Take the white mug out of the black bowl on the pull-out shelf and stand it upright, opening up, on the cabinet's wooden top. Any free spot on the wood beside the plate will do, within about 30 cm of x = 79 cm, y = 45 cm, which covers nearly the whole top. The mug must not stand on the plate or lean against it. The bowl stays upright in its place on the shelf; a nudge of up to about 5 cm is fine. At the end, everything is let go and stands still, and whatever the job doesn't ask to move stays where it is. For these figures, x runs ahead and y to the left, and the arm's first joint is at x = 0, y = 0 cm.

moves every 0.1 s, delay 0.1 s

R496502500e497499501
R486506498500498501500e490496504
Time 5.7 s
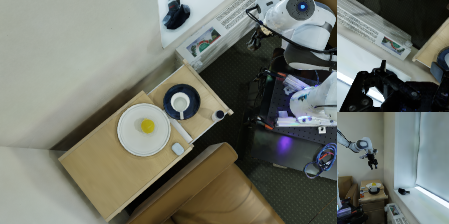C581 R582756368494597522462518409085e693673303

R471514495500496503500e478492509
R452523491499493504500e463487515
R436535485498491505500e448484520
R423546479497489506500e433484525
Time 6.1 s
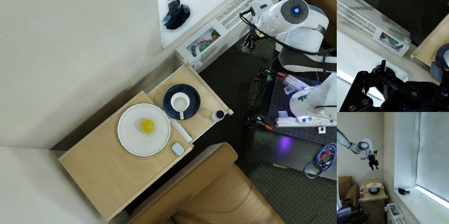C581 R574760367490597522465517408085e688671305

R415555474496488507500e421486529
R411563468495487508500e411492531
R410570463494487508500e404499532
R413575458493488509500e400507532
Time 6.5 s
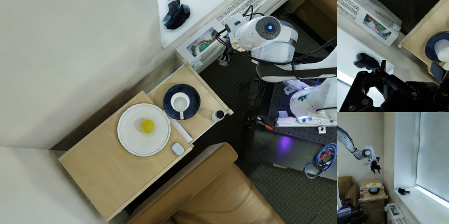C581 R552776358479596518475512404085e668668311

R419578454492489509500e400516530
R428579452492490510500e403524527
R438577452492492510500e409530524
R449573454493494509500e418535520
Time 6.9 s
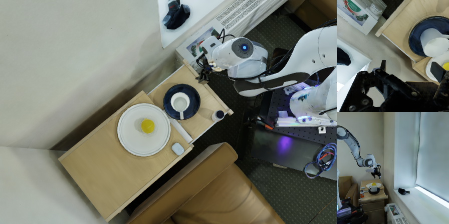C581 R531798343468594508485503401085e642671319

R459565459494495508500e429536516
R467555465495497507500e441534513
R474542473496498506500e454530509
R480527482497499505500e469522506
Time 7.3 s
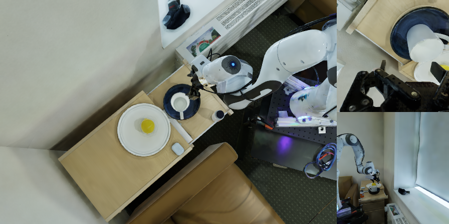C581 R521818330461592500490496401085e623680324

R485513491498500504500e482513503
R489503497
R491498500
R493496501
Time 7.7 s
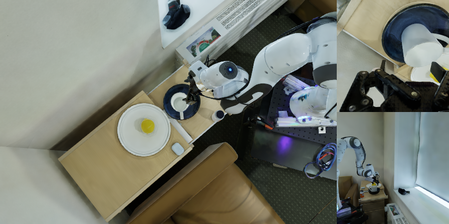C581 R519824326459591498490493401085e616684325

R494497501
R495497501
R496498501
R497499501
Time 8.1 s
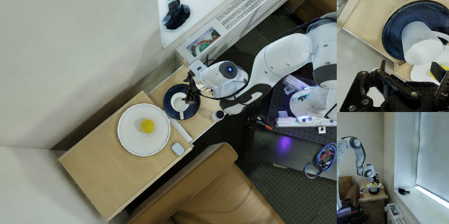C581 R518824326458591498490493401085e616684325

hold
hold
hold
hold
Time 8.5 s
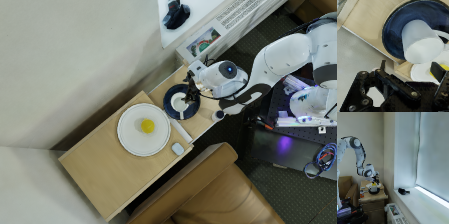C581 R517823326457590498491493401085e616684325

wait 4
R499512500500500500477
R498525499500500499477
R495535499500500499480
R492541500500500500489
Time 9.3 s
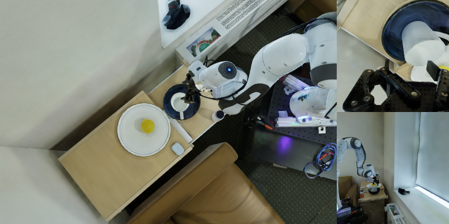C581 R517826326457590497491493401068e614686326

R491537501
R491531501
R492520501
R494510501
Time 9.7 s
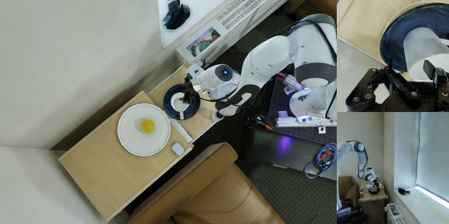C581 R516837326457590496490492401062e607693328

R496503501502500500460
R497499501502500500460
R499498500502500500460
R500499500502500500460
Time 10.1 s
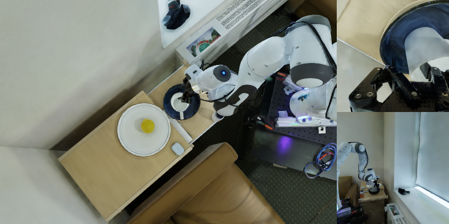C581 R515839326457590497491492401045e605695328

R501499500501500499460
R501499500501500499469
R501498500500501500478
R501498501500501500487
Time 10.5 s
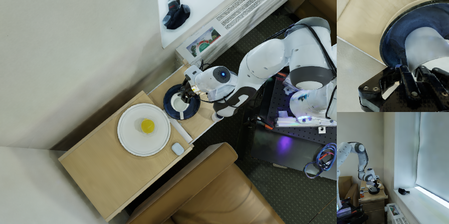C581 R514839326457590498491493401011e604695327

R502499501499501499492
R502499500499501499492
R502499500499501499492
R502499500
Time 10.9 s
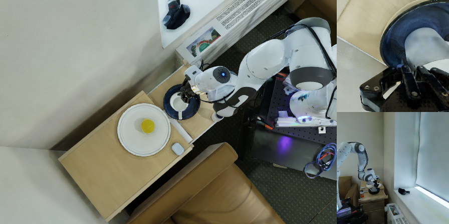C581 R514839326457590498491493401008e604695326

hold
hold
hold
R501489500
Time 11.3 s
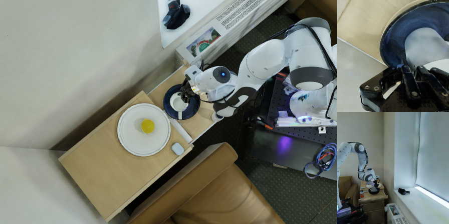C581 R514839326457590498490493401008e605695326

R501480500
R500461500
R500444499
R501432498
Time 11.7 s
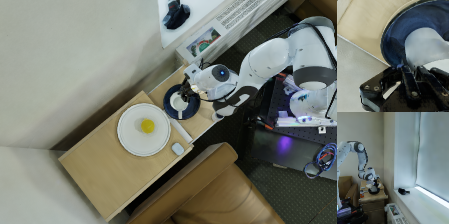C581 R514835327459591498490493401008e607692326

R504426497
R506444498
R508465498
R507484498
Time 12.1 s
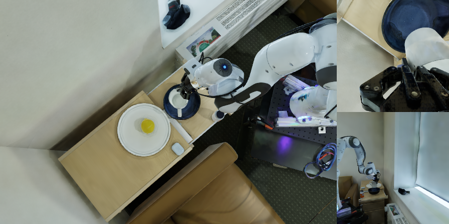C581 R513817327459591498490493401008e618683324

R505495497
R502498497
R500497498
R498496499
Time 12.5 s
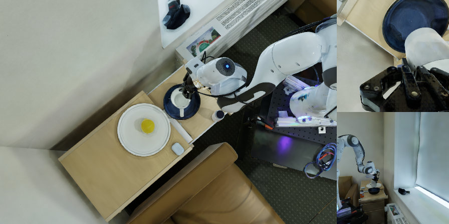C581 R515816327459591498490493401008e621681323

R498495499
R498496500
R498497500
R499498500
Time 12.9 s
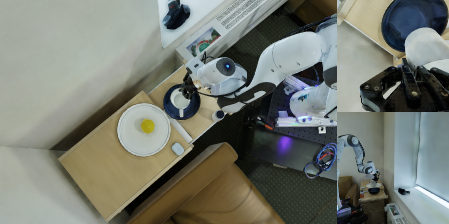C581 R515815326459591497490493401008e621681324

hold
hold
hold
hold
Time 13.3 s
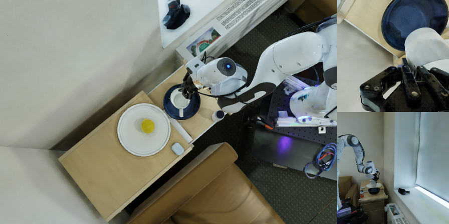C581 R515814326458591497490493401008e621680323

hold
R493493489
R485485479500498500492
R483483475
R478481469500498499492
R475482468500498499492
R472482466501498498492
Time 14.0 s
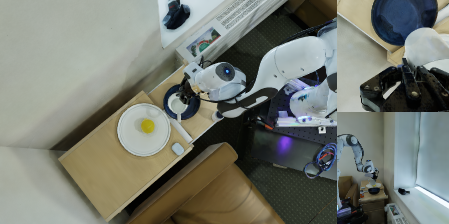C581 R510810318456590496493492401008e622680320

R478489476
R477492475501498498492
R475495474501497498492
R471496470502497497492
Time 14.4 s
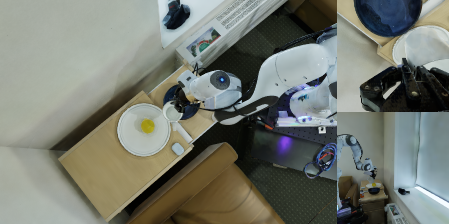C581 R505804309456590494495491400008e622679316

R475500477502498497492
R472505474502497498492
R469509472502497498492
R465512468502496498492
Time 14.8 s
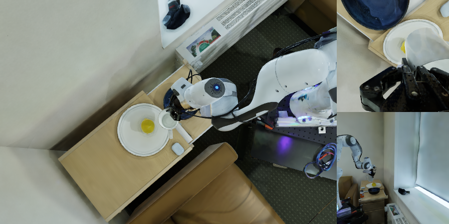C581 R500801299456590493498491400008e620680313

R470512476502497497492
R469512474502497498492
R467512472503497498492
R464512467503496498492
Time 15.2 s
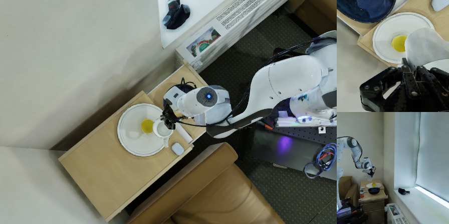C581 R493801290457590491502491400008e616683310

R470512474503497498492
R468513473503497498492
R467513472503497498492
R463513468503497498492
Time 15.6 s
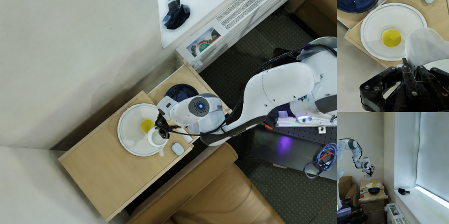C581 R487801281457590489506491401008e612687307

R469513476503498498492
R468516474503497498492
R467520472504497499492
R464521467504497499492
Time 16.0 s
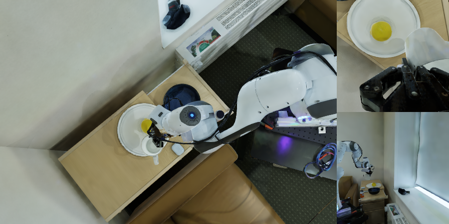C581 R481801272458590487509490401008e607691304

R470520474503498499492
R469524473503498499492
R467527473504498499492
R465530469504497498492
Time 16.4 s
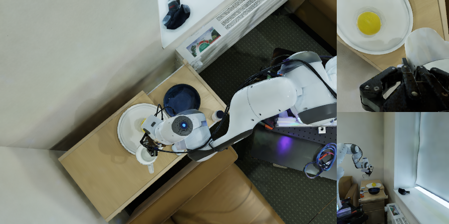C581 R475803262458590486512490401008e602697301

R470527475504498499492
R469530474504498499492
R469533473504499499492
R467537470504499499492
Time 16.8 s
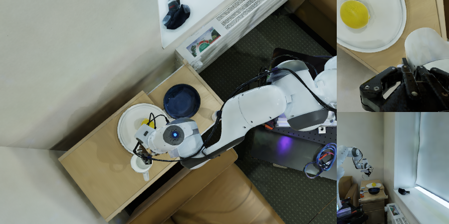C581 R468807254459590485515490402008e597705297

R472532477504499500492
R473537479504500500492
R476539483505500500492
R477540485505500500492
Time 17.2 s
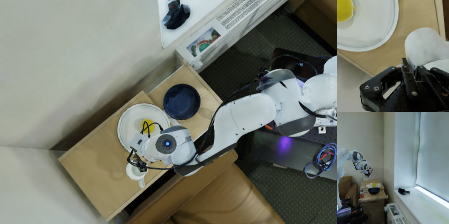C581 R463813246460590483516489402008e592715293

R479538487505500500492
R482534489505501500492
R486531494505501500492
R489529498505501501492
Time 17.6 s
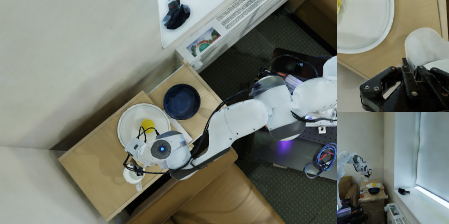C581 R459820242460590483516489402008e589725291

R492527500505500500492
R494526501505500500492
R495525501505500500492
R496525502505500500492
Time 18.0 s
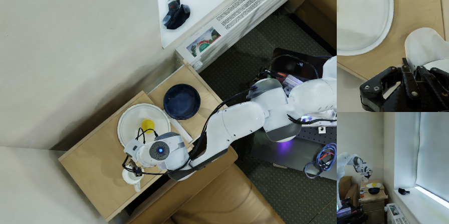C581 R458823241460590483516489402008e588729290

R496525501505500500492
R497523501505500500492
R497520501505500501492
R497517501505500501492
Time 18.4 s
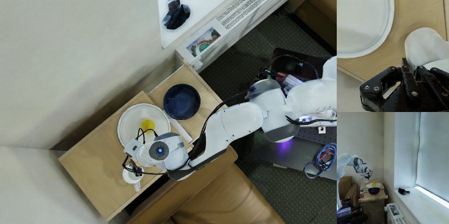C581 R458826241461590483515489402008e588731290

R497516501505500501492
R496515502505500501492
R496515502505500501492
R497514501504500500492
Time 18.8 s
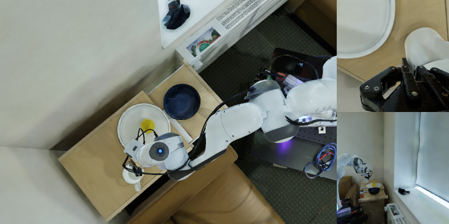C581 R458827241460590485516490402008e588732289

R498510500
R498505500
hold
R500499502
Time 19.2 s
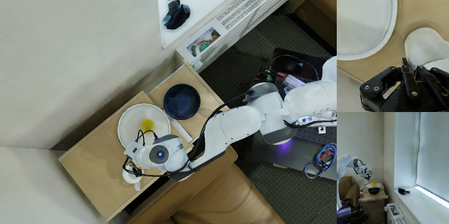C581 R457830241460591487516493401008e588736288

R501499502
R502499501
hold
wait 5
R502499500500500500534
